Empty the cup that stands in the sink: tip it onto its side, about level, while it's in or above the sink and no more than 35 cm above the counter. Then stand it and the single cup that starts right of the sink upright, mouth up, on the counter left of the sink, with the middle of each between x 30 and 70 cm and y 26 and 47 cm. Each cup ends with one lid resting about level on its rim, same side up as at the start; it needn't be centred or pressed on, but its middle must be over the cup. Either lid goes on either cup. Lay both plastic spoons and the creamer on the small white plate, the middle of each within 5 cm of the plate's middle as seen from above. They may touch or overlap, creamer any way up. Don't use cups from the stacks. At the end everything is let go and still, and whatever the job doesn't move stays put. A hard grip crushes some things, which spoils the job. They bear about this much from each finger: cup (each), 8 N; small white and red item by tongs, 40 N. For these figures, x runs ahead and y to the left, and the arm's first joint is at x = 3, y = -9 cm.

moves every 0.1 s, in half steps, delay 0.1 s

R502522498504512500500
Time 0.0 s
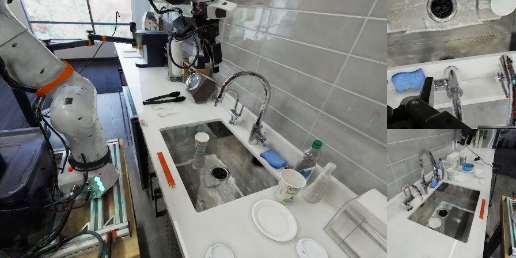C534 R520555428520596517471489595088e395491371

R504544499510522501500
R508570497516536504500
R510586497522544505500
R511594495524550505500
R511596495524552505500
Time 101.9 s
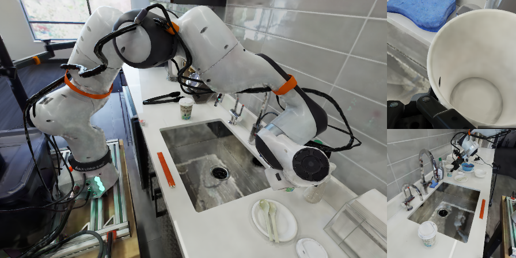C534 R597630375537571560584502445076e479519367

R428494558497492496500
R426496561495490493500
R423496565495488493500
R423498567495484493500
R423498565495484493500
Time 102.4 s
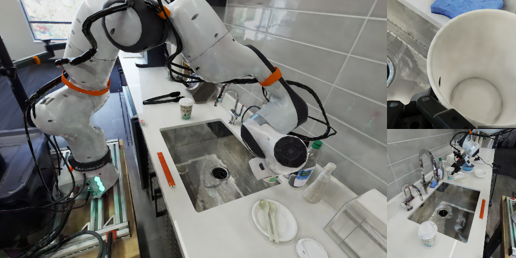C534 R584630386531572562588504452076e473512371

R423498565493482493500
R423498565493482493500
R426498563493482493500
R426498563495480493500
R426500563495480493500
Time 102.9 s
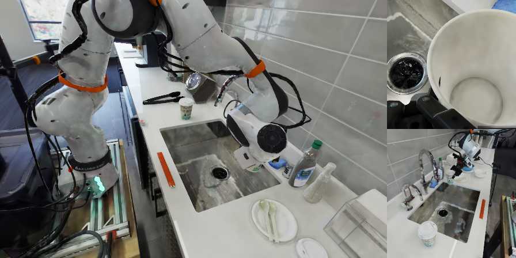C534 R571630399523572565593504464076e467506375

R426500561495478493500
R424500561495478493500
R424500563495478493500
R424498561497478494500
R424498563497478494500
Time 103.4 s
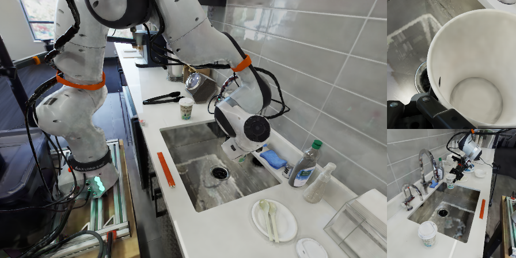C534 R557631412514572568597503476076e462502378

R426498561497480494500
R426498561497480494500
R426498563497480494500
R428496564499482492500
R430496562499482492500
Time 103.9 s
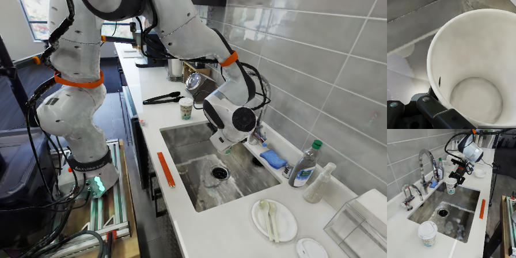C534 R543631424505572569599504489076e457499381

R430496562499484492500
R432496564499486492500
R434496564501488492500
R434498564499488490500
R436498563499490490500
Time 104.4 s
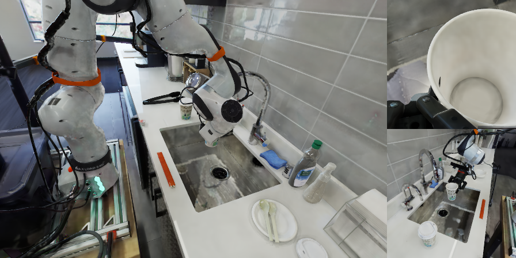C534 R529631437496572570600505501076e452496384

R436498563499490490500
R436498563499490490500
R436498563499490490500
R438498561499492490500
R438498561499492490500
